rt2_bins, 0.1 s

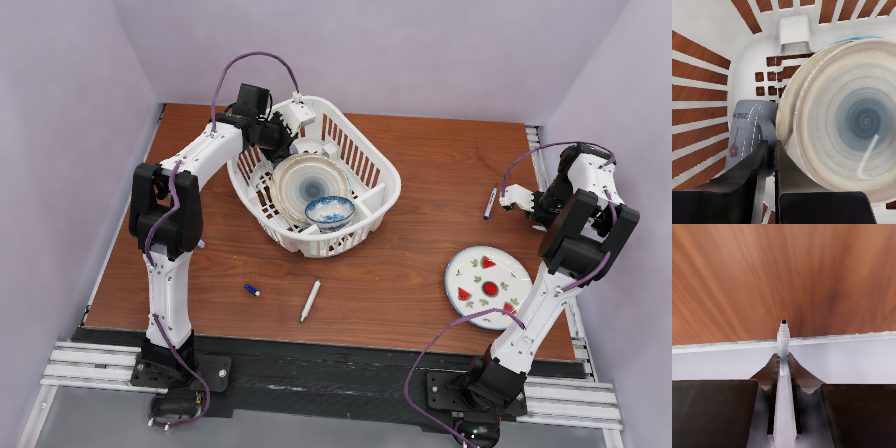R 396 -528 38, -6 -2 -100, 98 -19 -6, 8. L 532 150 108, 50 -48 -72, -79 -59 -16, 9. Camera -122 -12 906, 49 2 -87, 7 -100 1

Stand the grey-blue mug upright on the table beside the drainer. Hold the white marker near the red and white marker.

0 128 128 128 128 128 128 255 132 131 138 128 121 130 255
